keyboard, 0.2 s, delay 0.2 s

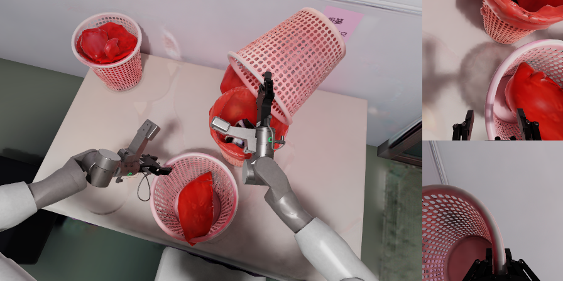R 149 673 474, 9 -30 95, 14 -94 -31, 18. L -167 951 320, 45 84 30, 77 -19 -61, 64. Camera 1256, 0 92 39, 100 0 0

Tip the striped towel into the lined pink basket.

R> x18
